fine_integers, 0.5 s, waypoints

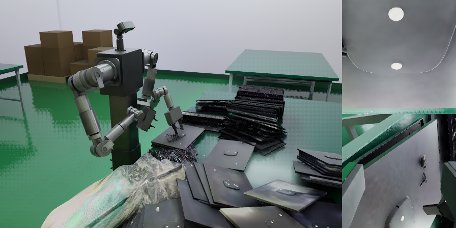R 175 108 126, 17 81 -56, 26 51 82, 41. L 334 174 72, 38 -5 -93, 14 99 1, 80. Camera 944 -1677 905, -32 88 -34, 94 34 0
17521,10827,12581,4850,27005,14660,4074,33356,17377,7186,1940,27454,-271,8000

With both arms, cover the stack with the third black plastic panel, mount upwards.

18491,8105,16680,4889,26932,14642,4012,34715,17195,12325,1920,28460,-276,8000
